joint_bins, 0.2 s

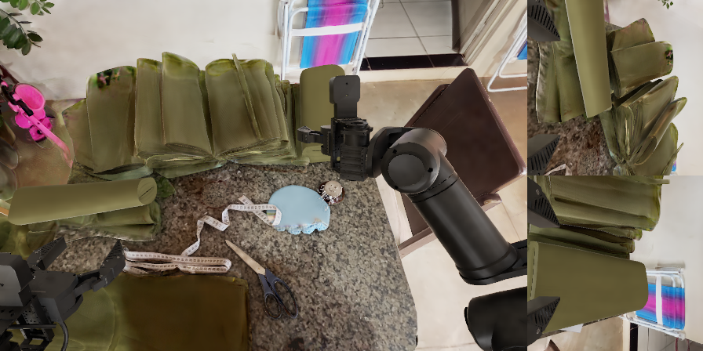R joints -39 -47 28 -102 -91 52 -49, 618 -273 154, 72 1 -70, 2 -100 1, 87. L joints 29 16 19 -161 32 70 6, 384 241 142, 83 -10 -55, -13 -99 -2, 108. Camera 159 -82 754, 49 -5 -87, -8 -100 1

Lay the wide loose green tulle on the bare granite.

124 138 126 146 138 125 126 209 128 128 128 128 128 128 128 255
